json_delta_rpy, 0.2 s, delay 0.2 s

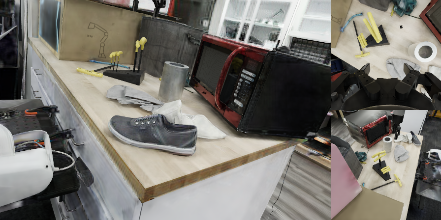R 617 144 317, 4 17 -98, 47 -87 -13, 85. Camera 130 -665 300, 61 70 -36, 79 -58 20

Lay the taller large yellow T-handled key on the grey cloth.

{"arm": {"position": {"x": 9.7, "y": 15.1, "z": -7.7}, "rotation": {"roll": 0.4, "pitch": -0.9, "yaw": 3.4}}}
